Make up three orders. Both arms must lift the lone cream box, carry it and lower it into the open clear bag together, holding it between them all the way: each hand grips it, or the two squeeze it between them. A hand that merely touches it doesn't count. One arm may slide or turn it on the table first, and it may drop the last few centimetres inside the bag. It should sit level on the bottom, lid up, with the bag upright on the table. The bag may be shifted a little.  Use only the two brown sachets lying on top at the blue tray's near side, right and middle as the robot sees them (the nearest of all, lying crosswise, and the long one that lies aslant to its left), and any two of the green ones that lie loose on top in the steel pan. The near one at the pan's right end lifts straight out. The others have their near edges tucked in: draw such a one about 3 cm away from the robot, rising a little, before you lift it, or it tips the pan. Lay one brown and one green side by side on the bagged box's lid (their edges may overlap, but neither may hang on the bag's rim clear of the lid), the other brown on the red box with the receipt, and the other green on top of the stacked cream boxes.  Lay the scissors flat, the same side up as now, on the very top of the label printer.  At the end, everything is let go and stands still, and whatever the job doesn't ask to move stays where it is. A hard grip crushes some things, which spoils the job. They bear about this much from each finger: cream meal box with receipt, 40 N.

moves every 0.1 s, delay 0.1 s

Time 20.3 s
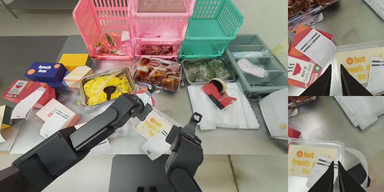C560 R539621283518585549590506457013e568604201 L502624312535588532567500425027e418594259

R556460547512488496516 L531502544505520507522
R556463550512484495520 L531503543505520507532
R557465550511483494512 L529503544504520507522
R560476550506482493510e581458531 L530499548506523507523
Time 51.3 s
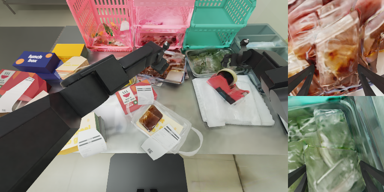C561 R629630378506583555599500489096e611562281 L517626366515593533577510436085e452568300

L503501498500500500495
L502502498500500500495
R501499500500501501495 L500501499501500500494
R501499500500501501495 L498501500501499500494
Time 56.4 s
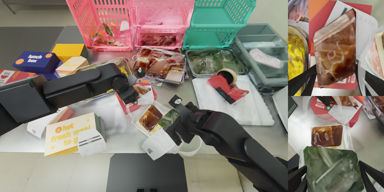C561 R522609280459584534565501576091e609592227 L484620318521597512555499417073e402562282

R496534501496499494500 L500502499e500492506
R498534503496500494500 L501502499e500491507
R499526504498501496500
R498519503 L500499501
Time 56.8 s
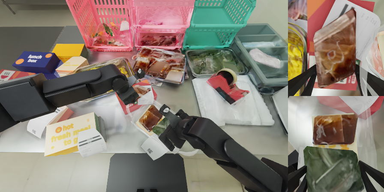C561 R522621279464589529565502576091e607594227 L484621317521597512555499417073e402561283

R499510503e501499506 L501499501
R500505503e502499508
R500501505
R502501506
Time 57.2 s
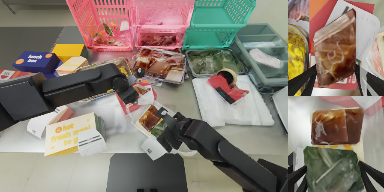C561 R521623278464589528565503576091e606594227 L484620318521597513555499417073e402560284

R502501506 L500501498
R502501506
R502501506
R502501505
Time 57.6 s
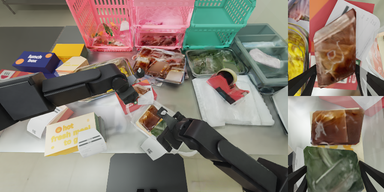C561 R521623279464589529565502576091e606594228 L484620318521597513555499417073e402560284

R502501503
hold
hold
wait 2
R500500500500499500514 L500500500500500500514
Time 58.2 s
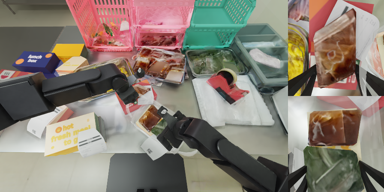C561 R521623280464589529565501576091e607594228 L484620318521597513555499417073e402560284

R500499500500500500507 L500500500500500500513
R500498500 L500499500500500500508
R499498499 L500499500
R498484499502499502500 L500486501501500498500
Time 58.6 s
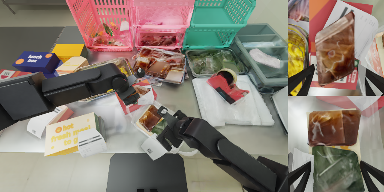C561 R522623280465589529565501576097e607594229 L484620318521597513555499417085e401559284

R498471500503499504500e505496508 L500473501503500496500e490487500
R504455509505502506500e510492513 L494459504506499493500e481481494
R510448517506504507500 L490452505508498491500
R524456535506509506500 L468463508508493493500
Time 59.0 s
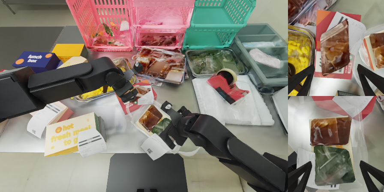C561 R525611283463587534568501573097e611591232 L482607318529594518557498418085e394553280

R538468549505514505500 L452475510507490494500
R548475558504517502500 L437486512506487496500
R548480557502517502500e522476518 L435493510505486497500
R547482559502517502500e519477520 L436498507504486498500
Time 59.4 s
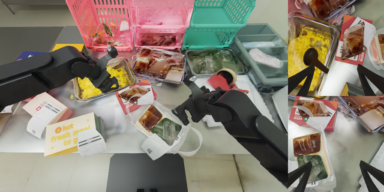C561 R540600304465583544582504557097e617584238 L460598324532589533569502428085e380543267

R550483558502517500500 L437498509504486498500e475485457
R549488558501517502500 L434497511504486497500e479484458
R548492558500516502500 L432499512504485497500
R552498559498517501500e506484522 L428498512504484499500
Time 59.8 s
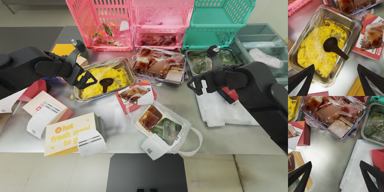C561 R560595326476582553593503538097e622576246 L437594328531584545581502441085e371535252

R550500560498517501500e503484525 L429498512503484498500
R553505559497516500500 L429499512503485498500
R548510556496515502500 L428499512504484499500
R549511556496516502500 L428499511504484499500
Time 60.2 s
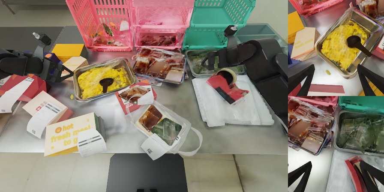C561 R581594350488582555599504516097e622570257 L412590333525578557591501458085e367526242

R544510558497515503500 L432499509503486498500
R542519555497514503500 L444501508502488499500
R541529551497513502500 L454502506502490500500
R531548536496510502500 L477504502500495499500
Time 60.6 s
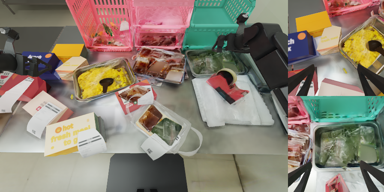C561 R599598373496582557600506498097e618567268 L392588337519574564596500472085e366522237

R521558526496507502500 L488506499
R509555510495503501500 L495505498
R501547501495502501500 L496505498
R496523500 L496505498
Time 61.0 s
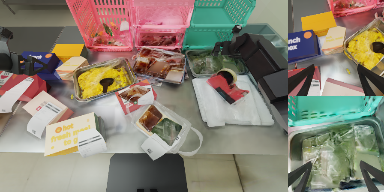C561 R606614380499583555599506491097e613566275 L390589337518574564596500473085e366522237

R493511499 L497504499
R492504501 L499502500
R492503501
R492503501 L500502499
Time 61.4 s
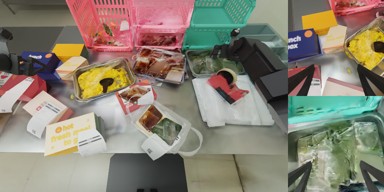C561 R607618379500584554599507490097e611567276 L389589337518575564596500474085e366522237

R492502501
R495502500
R498501500
hold
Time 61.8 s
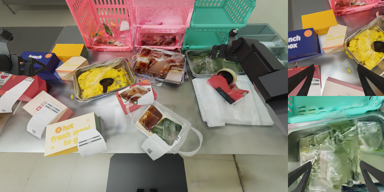C561 R605618380499584554599507491097e611567276 L389589337518575564596500474085e366522237

hold
R498508499501500501500
R497514498
R498520496
R500522495
